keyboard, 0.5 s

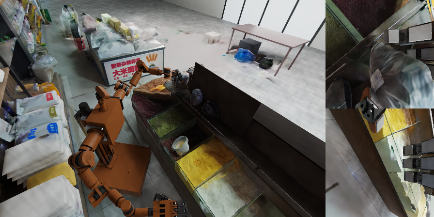R 71 1274 316, 14 96 26, -66 -11 74, 81, tips -132 -43 139, -182 -132 129, -161 -164 127, -137 -191 114. L 207 1065 1584, 42 75 -52, -38 66 64, 55, tips -127 41 143, -182 149 121, -149 170 118, -65 134 105. Base. Head 50 38. Camera 1517, 0 69 72, 100 0 0

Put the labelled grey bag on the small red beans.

R> x1 L> a77 r3 w36 k6 q10 j1 x7 middle 1 -1 0 B 0 0 -0.1
